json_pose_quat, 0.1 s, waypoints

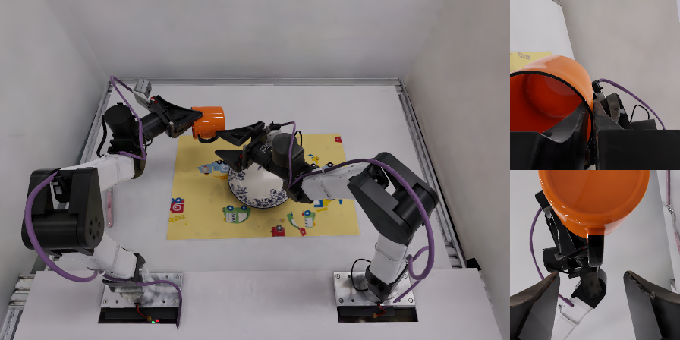R 331 96 212, 59 80 -6, -24 10 -97, 60. L 400 160 241, 65 -76 0, -22 -18 96, 5. Camera -111 12 851, 49 0 -87, 0 -100 0
{"right": {"position": [0.331, 0.096, 0.212], "rotation": [0.673, -0.657, 0.314, -0.128], "gripper": 0.060}, "left": {"position": [0.400, 0.160, 0.241], "rotation": [0.622, 0.692, 0.146, 0.336], "gripper": 0.005}}

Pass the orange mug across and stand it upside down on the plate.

{"right": {"position": [0.337, 0.122, 0.210], "rotation": [0.688, -0.646, 0.303, -0.132]}, "left": {"position": [0.400, 0.160, 0.239], "rotation": [0.620, 0.694, 0.151, 0.335], "gripper": 0.000}}
